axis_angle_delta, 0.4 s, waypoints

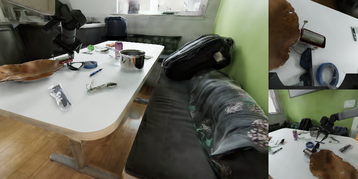R 537 211 105, 18 71 -68, 84 25 48, 44. Camera 190 -508 299, 68 55 -48, 65 -76 4

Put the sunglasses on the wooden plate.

position: 1.3 4.8 -6.6; rotation: -0.27 0.37 0.89 1.9; gripper: 4.4
